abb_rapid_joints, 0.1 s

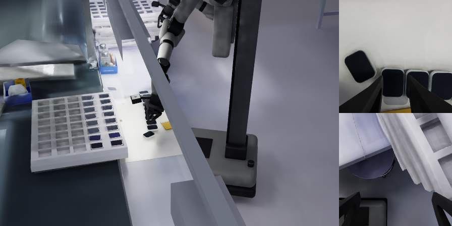R joints 18 29 26 -141 55 89 20, 433 -307 145, 50 -1 -86, 0 -100 2, 89. L joints -34 3 106 -73 -100 16 -72, 283 625 52, 30 15 -94, 42 -91 -1, 31. Torso joints 642. Base. Camera -115 2150 1079, 17 -83 -53, -98 -20 0
T_ROB_R: MoveAbsJ [18.1,29.4,25.7,-140.9,54.7,89.3,19.6], vmax, fine, tool0;
T_ROB_R: g_MoveTo 89.0;
T_ROB_L: MoveAbsJ [-33.7,2.9,105.6,-72.6,-100.3,16.2,-72.5], vmax, fine, tool0;
T_ROB_L: g_MoveTo 31.1;
Set_torso [642.3];
Set_base [0.0,0.0,0.0];

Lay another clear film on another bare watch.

T_ROB_L: MoveAbsJ [-32.6,4.0,105.4,-70.9,-99.7,15.8,-72.5], vmax, fine, tool0;
T_ROB_L: g_MoveTo 28.6;
